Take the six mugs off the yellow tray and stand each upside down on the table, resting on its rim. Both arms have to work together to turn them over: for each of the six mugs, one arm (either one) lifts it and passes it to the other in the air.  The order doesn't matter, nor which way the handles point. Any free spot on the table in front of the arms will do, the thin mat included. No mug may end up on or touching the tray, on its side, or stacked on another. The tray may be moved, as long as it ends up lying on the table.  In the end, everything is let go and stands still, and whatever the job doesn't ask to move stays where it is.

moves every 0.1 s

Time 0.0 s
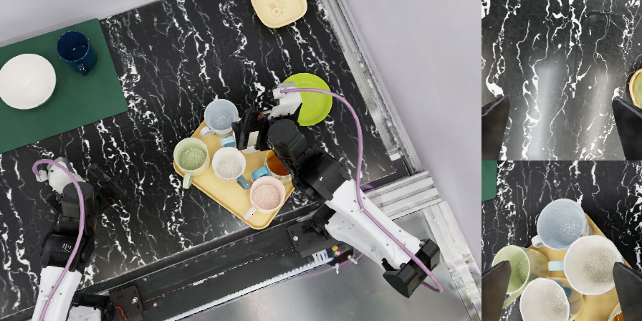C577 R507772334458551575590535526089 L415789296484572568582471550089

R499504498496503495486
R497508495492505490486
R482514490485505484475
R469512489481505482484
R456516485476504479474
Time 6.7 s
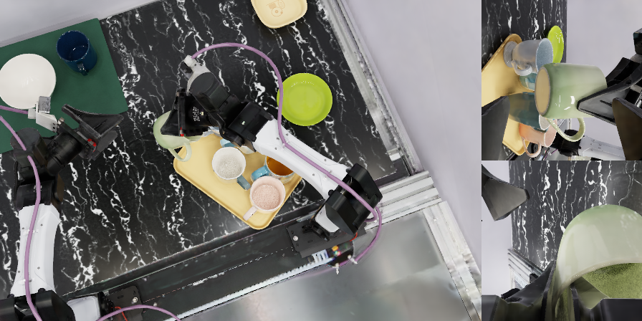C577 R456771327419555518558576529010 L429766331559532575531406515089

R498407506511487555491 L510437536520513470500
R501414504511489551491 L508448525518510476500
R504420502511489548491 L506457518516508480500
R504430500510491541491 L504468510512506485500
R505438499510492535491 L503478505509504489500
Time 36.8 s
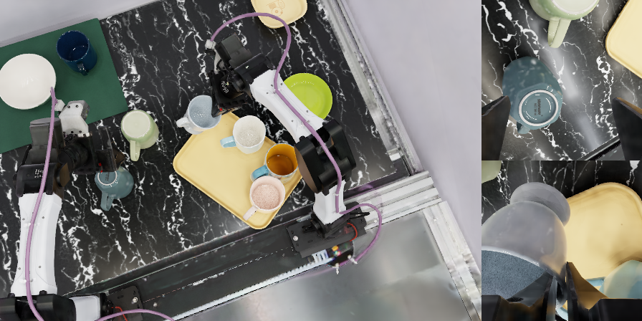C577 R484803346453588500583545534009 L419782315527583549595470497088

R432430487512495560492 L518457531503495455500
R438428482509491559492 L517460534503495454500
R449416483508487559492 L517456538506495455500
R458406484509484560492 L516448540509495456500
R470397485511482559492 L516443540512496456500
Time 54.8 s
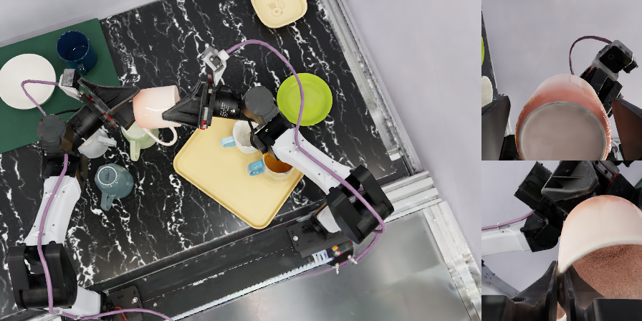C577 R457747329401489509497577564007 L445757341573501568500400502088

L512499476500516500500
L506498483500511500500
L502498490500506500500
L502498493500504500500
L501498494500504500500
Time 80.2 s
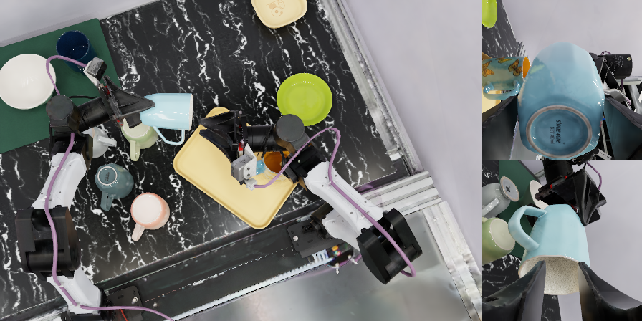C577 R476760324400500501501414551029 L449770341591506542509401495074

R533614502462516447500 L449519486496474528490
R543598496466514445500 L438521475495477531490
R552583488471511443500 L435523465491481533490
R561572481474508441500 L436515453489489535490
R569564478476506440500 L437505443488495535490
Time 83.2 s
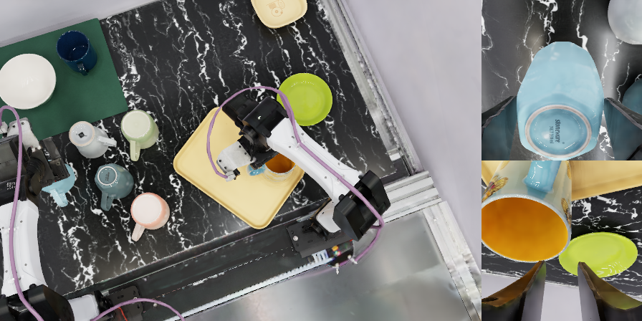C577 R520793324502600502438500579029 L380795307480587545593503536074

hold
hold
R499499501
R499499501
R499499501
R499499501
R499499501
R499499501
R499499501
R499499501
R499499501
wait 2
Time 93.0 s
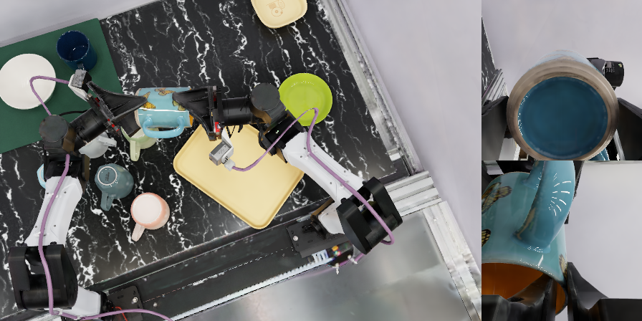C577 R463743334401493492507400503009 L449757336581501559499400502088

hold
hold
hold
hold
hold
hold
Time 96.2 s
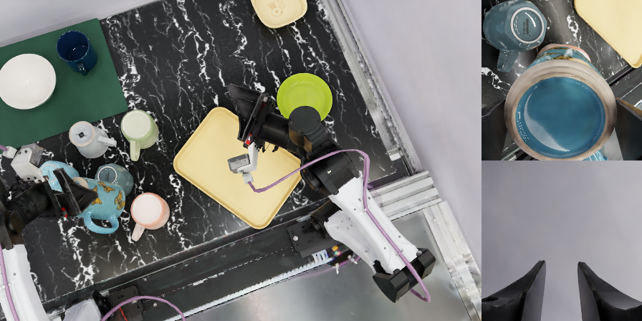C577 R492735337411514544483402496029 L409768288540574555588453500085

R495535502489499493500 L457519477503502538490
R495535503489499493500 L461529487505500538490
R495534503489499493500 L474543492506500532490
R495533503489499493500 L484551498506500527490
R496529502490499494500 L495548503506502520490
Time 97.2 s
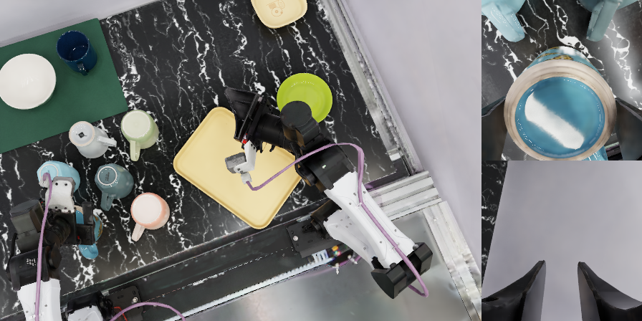C577 R491744337412524542475403505029 L401793277502585553600502494085

L503502509505500500490
L502501509505500500490
R501498500 L503501508504501499490
R501498500 L503502507504501499490
R501498500 L503501506503500499490
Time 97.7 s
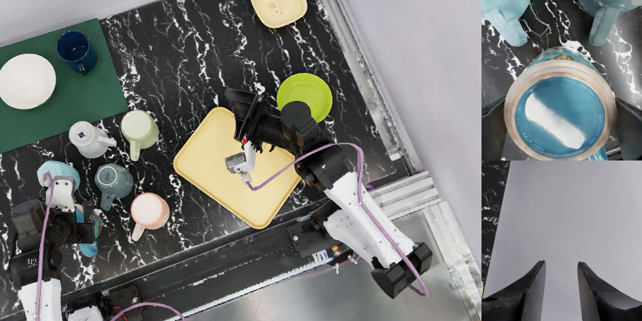C577 R491744337412525542475403506029 L400793279501584555600503494085

R500498500 L504501505503500499490
R500498500 L503499504
L501499502
hold
hold
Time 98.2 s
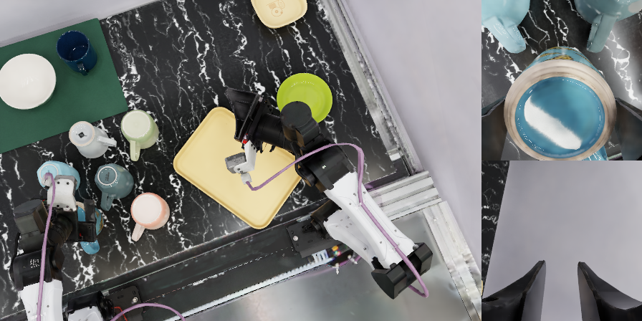C577 R491744337413525542476403506029 L401793280501582557600503494085

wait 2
L501504501
L500509503
L500514503
L499517503
L499518502499500500490
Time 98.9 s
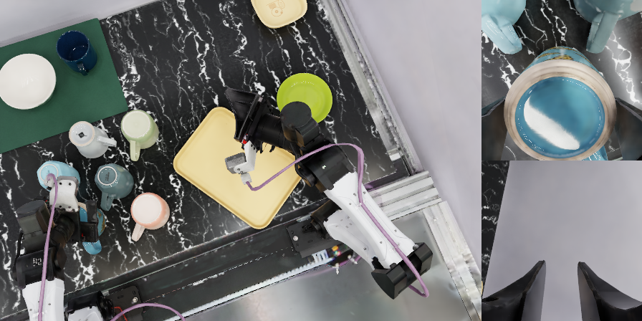C577 R491744337413525542476403506029 L401797280502583556600502494085

L499518502498500500490
L500516501
L500515501497500500490
L500511500497500500490
L500507499497500500490
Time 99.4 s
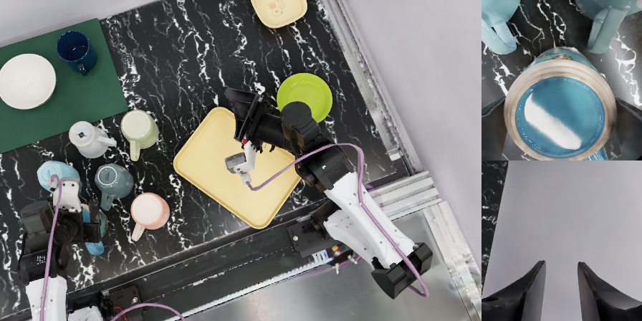C577 R491744337413524542476403505029 L401802280502583555600501494085

L500504499497500500514
L500503498497500500500
L500503498497500500500
L501504496496500500500
L502506492494500499500
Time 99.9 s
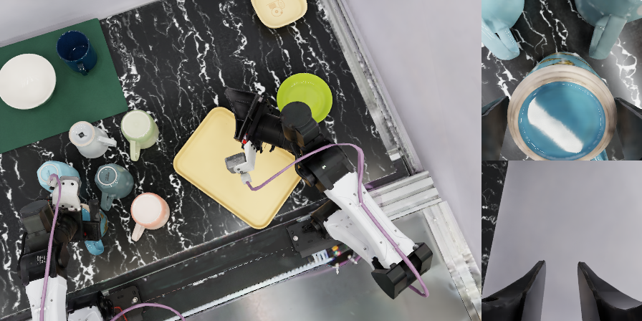C577 R491744337413524542476403505029 L401801281502582557600502494088

L503507489492500499500
L503501483490500498500
L505496478488501498500
L504480475488501498500
L504467475489501498500
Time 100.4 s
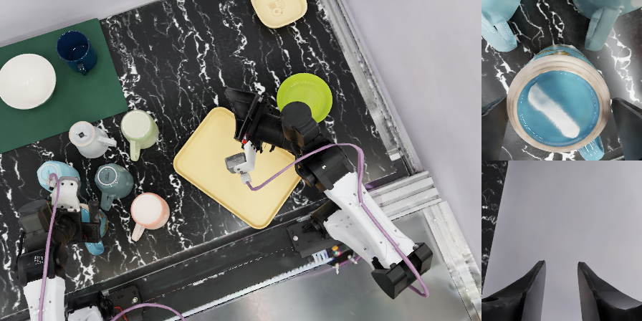C577 R491744337413524542476403505029 L402797279503584555600501494088

L503457477491500498500
L503455479492501499500
L502462481493500499500
L500469483493500499500
L499480487493500499500
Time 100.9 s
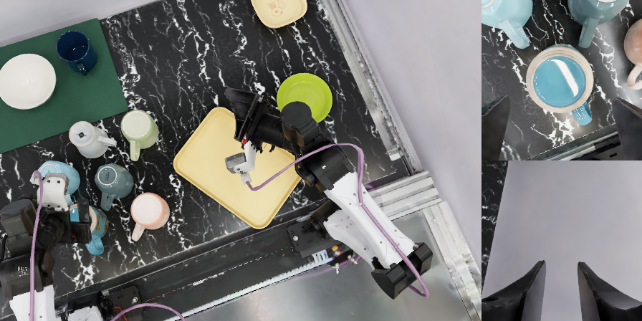C577 R491744337413524542476403505029 L402778279502581558600502494088

L498486491493500500500
L498495491493500500500
L499501490493500500500
L499505489493500500500
L499506489493500500500
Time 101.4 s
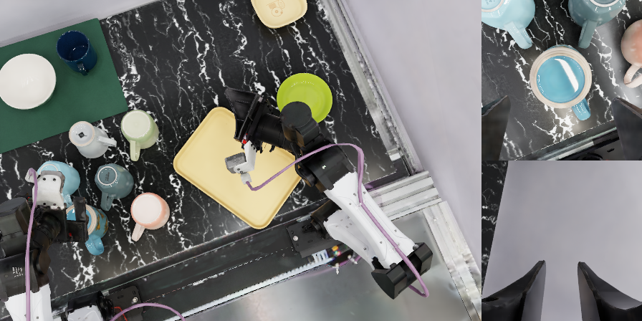C577 R491744337413524542476403505029 L402774279502581558600502494088

L499505490493500500500
L499505490493500500500
L498505491494500500500
L498503493496500501500
L498502495
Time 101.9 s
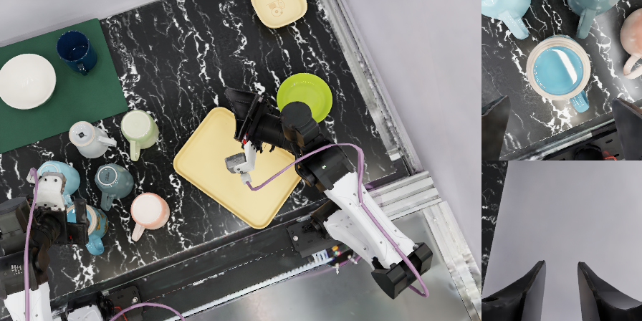C577 R491744337413524542476403505029 L402775277503584554600500494088

L498500498
L498499500
L498499501
hold
hold
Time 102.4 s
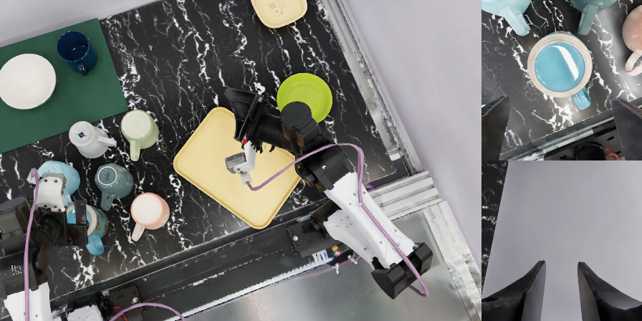C577 R491744337413524542476403505029 L402775276502585553600501494088

hold
hold
hold
hold
hold
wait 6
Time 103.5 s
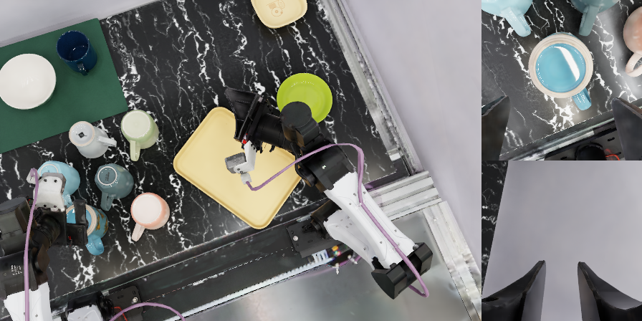C577 R491744337413524542476403505029 L402775276502585553600502494088

done
